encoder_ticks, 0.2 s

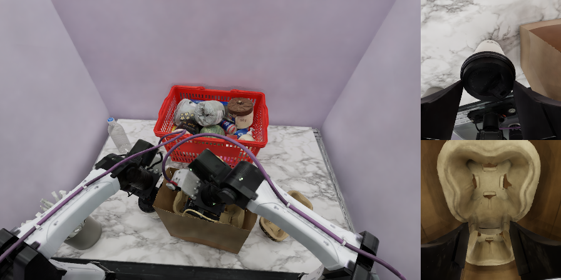R joints 55 94 98 -68 -7 -22, 201 -8 227, 14 43 -89, 97 -22 5, 61. L joints -22 83 72 -60 0 0, 264 200 150, 29 -11 -95, -37 -93 0, 77. Camera -42 -24 833, 64 3 -76, 5 -100 1
2668,3115,3164,1273,1966,1800,61,1798,2992,2863,1364,2048,2045,77

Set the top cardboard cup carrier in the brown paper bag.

2678,3144,3072,1379,1992,1800,56,1798,2992,2863,1364,2048,2045,74
